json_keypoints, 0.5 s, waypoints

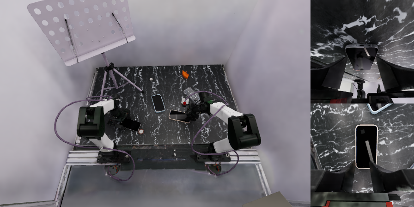R 251 -167 61, 15 69 -71, 97 -25 -5, 42. L 228 251 14, -4 -8 -100, 94 -34 -1, 84. Camera -180 25 960, 51 2 -86, 0 -100 -2
{"right": {"points": [233.4, -249.4, 146.6, 221.0, -158.9, 62.9, 281.1, -174.6, 60.1]}, "left": {"points": [233.2, 260.6, 133.3, 276.9, 233.0, 13.0, 178.7, 268.7, 14.5]}}

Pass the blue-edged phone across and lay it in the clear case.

{"right": {"points": [245.2, -234.9, 171.7, 216.8, -137.4, 89.0, 318.1, -164.8, 88.4]}, "left": {"points": [233.2, 260.6, 133.3, 277.1, 232.9, 13.1, 178.6, 268.7, 14.6]}}
